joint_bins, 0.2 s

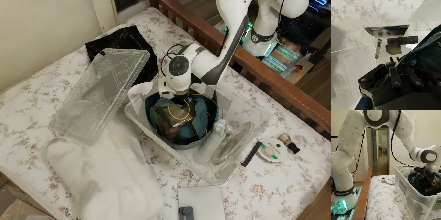R joints -4 29 5 -108 -8 127 -1, 587 -12 158, -17 -7 -98, -14 99 -5, 12. Camera 1008 339 1123, -30 -33 -89, -74 67 0

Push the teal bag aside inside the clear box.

130 135 120 131 124 125 142 62
